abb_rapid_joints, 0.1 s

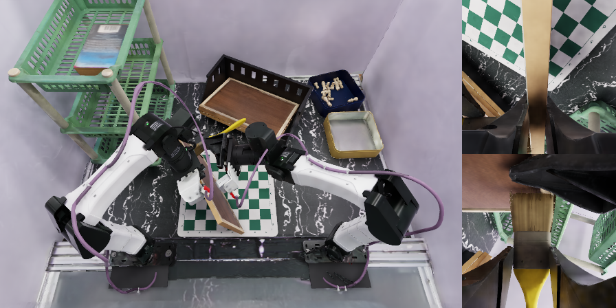R joints 50 84 56 5 -30 -105, 256 85 242, 14 93 -33, -4 34 94, 37. L joints -39 80 86 -87 16 114, 191 129 224, -4 -32 -95, -43 86 -27, 14. Camera -183 15 948, 50 1 -86, -1 -100 -2
T_ROB_R: MoveAbsJ [50.1,84.2,56.5,5.3,-29.6,-105.3], vmax, fine, tool0;
T_ROB_R: g_MoveTo 36.9;
T_ROB_L: MoveAbsJ [-39.1,79.7,86.3,-87.3,16.5,114.1], vmax, fine, tool0;
T_ROB_L: g_MoveTo 14.5;

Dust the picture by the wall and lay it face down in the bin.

T_ROB_R: MoveAbsJ [50.3,82.7,47.3,13.7,-29.3,-105.7], vmax, fine, tool0;
T_ROB_R: g_MoveTo 0.0;
T_ROB_L: MoveAbsJ [-39.4,80.3,86.3,-87.4,16.8,113.2], vmax, fine, tool0;
T_ROB_L: g_MoveTo 0.0;
